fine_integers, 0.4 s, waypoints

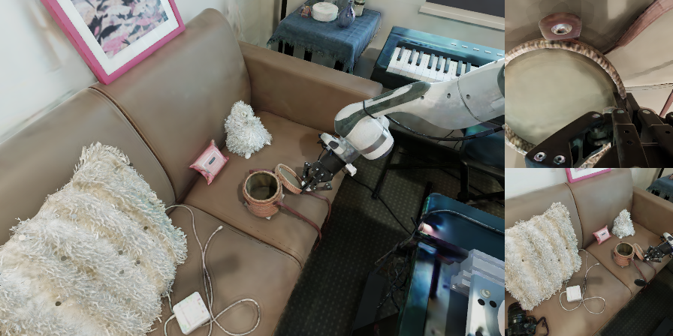R 497 -262 45, 39 66 -64, -88 47 -5, 7. Camera 405 269 862, 29 -52 -80, -88 -48 0
49701,-26222,4510,-12173,19764,5066,702

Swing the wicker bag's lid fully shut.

49561,-26994,5246,-13089,20707,4523,0
